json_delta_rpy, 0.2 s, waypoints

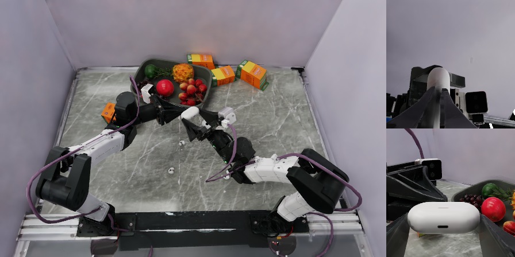R 292 -1 269, 72 59 36, 67 -73 -12, 68. L 325 38 259, 40 -91 -5, 22 4 98, 7. Camera -191 15 961, 53 -2 -85, -2 -100 1

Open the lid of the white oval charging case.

{"right": {"position": {"x": 0.3, "y": 1.1, "z": -2.0}, "rotation": {"roll": -0.2, "pitch": 0.4, "yaw": 0.1}, "grip": 0.31}, "left": {"position": {"x": -5.7, "y": -2.8, "z": -2.2}, "rotation": {"roll": 0.4, "pitch": 0.5, "yaw": -1.3}, "grip": 0.44}}
